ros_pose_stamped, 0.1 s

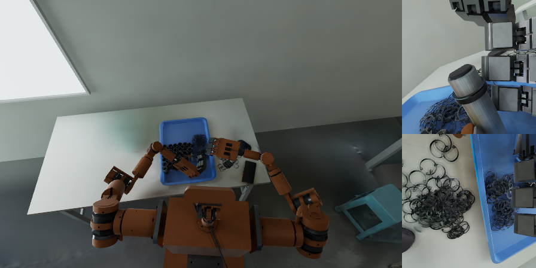R 500 -79 147, 19 -21 -96, -90 -43 -9, 74, tips -130 -45 138, -177 -128 130, -154 -158 128, -128 -183 115. L 540 106 66, 98 -18 -11, -15 -97 20, 25, tips -135 63 126, -131 103 123, -96 118 121, -72 142 109. Camera -166 12 1399, 56 4 -83, 6 -100 0
right_pose: {position: {x: 0.4996, y: -0.0791, z: 0.1467}, orientation: {x: 0.835, y: -0.532, z: 0.138, w: 0.036}}
right_gripper: {position: 0.0737}
right_thumb: {thumb_x: -0.1304, thumb_y: -0.0454, thumb_z: 0.1380}
right_index: {index_x: -0.1765, index_y: -0.1283, index_z: 0.1301}
right_middle: {middle_x: -0.1537, middle_y: -0.1581, middle_z: 0.1279}
right_ring: {ring_x: -0.1284, ring_y: -0.1831, ring_z: 0.1151}
left_pose: {position: {x: 0.5400, y: 0.1058, z: 0.0663}, orientation: {x: 0.745, y: 0.008, z: 0.655, w: 0.126}}
left_gripper: {position: 0.0247}
left_thumb: {thumb_x: -0.1347, thumb_y: 0.0626, thumb_z: 0.1258}
left_index: {index_x: -0.1306, index_y: 0.1027, index_z: 0.1233}
left_middle: {middle_x: -0.0956, middle_y: 0.1180, middle_z: 0.1207}
left_ring: {ring_x: -0.0716, ring_y: 0.1415, ring_z: 0.1092}

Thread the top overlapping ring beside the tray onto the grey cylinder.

right_pose: {position: {x: 0.4963, y: -0.0907, z: 0.1386}, orientation: {x: 0.839, y: -0.524, z: 0.143, w: 0.041}}
right_thumb: {thumb_x: -0.1305, thumb_y: -0.0460, thumb_z: 0.1374}
right_index: {index_x: -0.1775, index_y: -0.1290, index_z: 0.1299}
left_pose: {position: {x: 0.5401, y: 0.1061, z: 0.0662}, orientation: {x: 0.745, y: 0.008, z: 0.655, w: 0.126}}
left_gripper: {position: 0.0242}
left_thumb: {thumb_x: -0.1345, thumb_y: 0.0625, thumb_z: 0.1260}
left_index: {index_x: -0.1305, index_y: 0.1027, index_z: 0.1236}
left_middle: {middle_x: -0.0958, middle_y: 0.1183, middle_z: 0.1208}
left_ring: {ring_x: -0.0716, ring_y: 0.1416, ring_z: 0.1092}
